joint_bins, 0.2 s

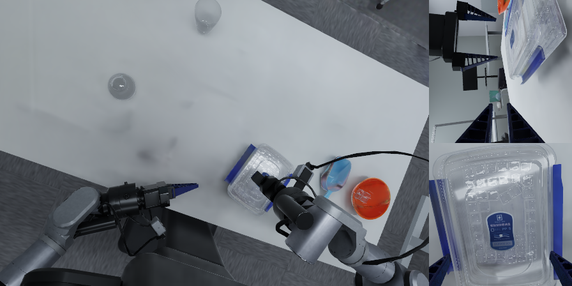R joints -43 -52 52 -135 -51 98 8, 251 -150 130, 17 0 -99, -32 -95 -5, 103. L joints 34 34 -21 -109 -46 -45 132, 169 60 141, 48 -87 -13, -8 11 -99, 17. Camera 278 172 852, 4 -16 -99, 39 -91 16

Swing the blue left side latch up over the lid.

86 171 148 189 100 155 131 255 128 128 128 128 128 128 128 39
